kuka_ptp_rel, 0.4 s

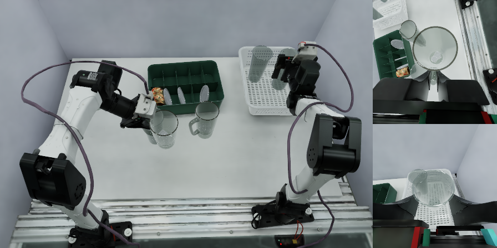R joints -14 94 55 31 -2 0, 492 -418 210, 97 -20 -13, -20 -98 0, 79. L joints -17 93 93 -81 51 90, 269 110 233, -13 -77 -63, -95 29 -16, 13. Camera -181 50 928, 53 -7 -84, -12 -99 1

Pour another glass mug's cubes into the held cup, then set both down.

R: PTP_REL {A1 2.09, A2 -5.17, A3 -0.56, A4 -4.31, A5 0.65, A6 0.28}
R: GRIP(75.8)
L: PTP_REL {A1 -2.06, A2 -1.80, A3 -0.29, A4 12.90, A5 0.26, A6 -7.87}
L: GRIP(0.0)
